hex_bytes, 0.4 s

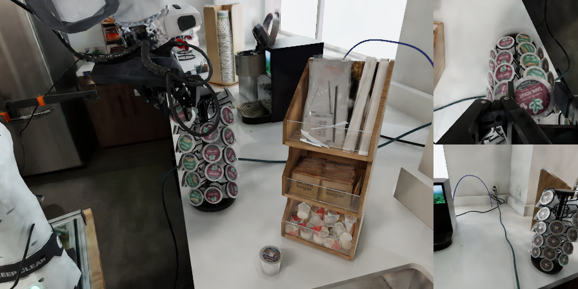R -102 229 555, 9 95 30, -94 -2 34, 49. Camera 572, -4 48 87, 100 9 0

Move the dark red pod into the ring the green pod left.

7DE9268658947FE96F8EB
